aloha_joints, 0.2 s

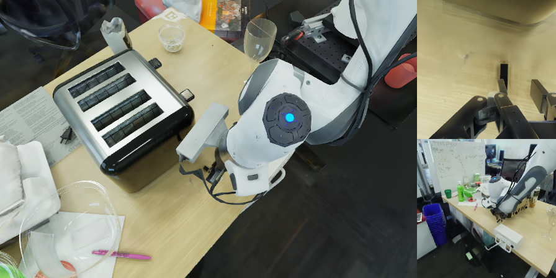R joints 15 50 -7 -97 -19 145 -81, 665 50 40, 6 -29 -96, -96 -27 2, 34. Camera 831 204 632, -30 -34 -89, -75 66 1
[0.255, 0.878, -0.119, -1.688, -0.339, 2.534, -1.407, 0.39]

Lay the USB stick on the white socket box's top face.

[0.253, 0.952, -0.132, -1.620, -0.352, 2.566, -1.407, 0.40]
